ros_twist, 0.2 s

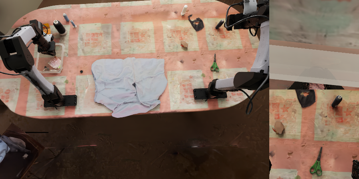R 280 -507 311, 46 -1 -89, 1 -100 1, 94. L 324 531 27, -4 -1 -100, 8 -100 0, 19. Camera -209 4 1010, 25 0 -97, -5 -100 -1

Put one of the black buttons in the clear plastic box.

right_twist: {linear: {x: 0.000, y: 0.000, z: 0.000}, angular: {x: 0.00, y: 0.00, z: 0.00}}
right_gripper: {position: 0.094}
left_twist: {linear: {x: 0.001, y: -0.001, z: -0.020}, angular: {x: 0.00, y: 0.00, z: 0.00}}
left_gripper: {position: 0.013}
